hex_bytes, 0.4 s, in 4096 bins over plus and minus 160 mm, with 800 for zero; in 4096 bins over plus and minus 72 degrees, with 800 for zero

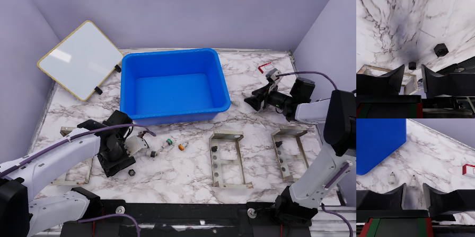R 322 690 475, -66 33 67, 72 1 70, 52. L -233 698 172, -1 100 -2, 53 -1 -85, 51. Camera 715, 1 89 47, 100 -1 0

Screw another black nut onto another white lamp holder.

801803803800800800FFF800800800800800800FFF
